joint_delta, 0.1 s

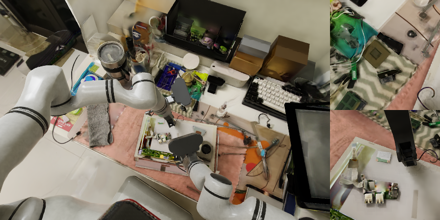R joints 58 101 -157 -99 -148 -57 236, 302 24 41, 31 35 -88, 74 -67 0, 26. L joints -48 -94 128 78 124 68 -187, 392 117 40, 21 -19 -96, -68 -73 0, 20. Camera 159 16 752, 33 20 -92, 52 -86 0

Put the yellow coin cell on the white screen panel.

R501502496500500504496474 L492491506500504501498480
